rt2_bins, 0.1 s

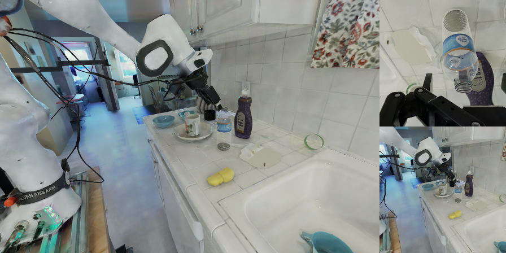R 602 -140 204, 53 -12 -84, 23 97 0, 88. Camera 217 -602 376, 46 80 -38, 85 -52 -7

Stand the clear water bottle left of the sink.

0 132 127 121 128 128 128 0
